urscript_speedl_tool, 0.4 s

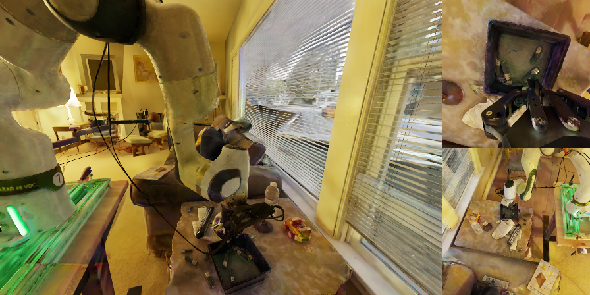R 45 481 478, 0 100 1, -84 1 -54, 10. Camera 587, 1 28 96, 100 -2 0

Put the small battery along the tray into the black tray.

speedl(in_tool([0.060, -0.027, 0.060, -0.01, 0.00, -0.10]), a=5)
rq_move(255)
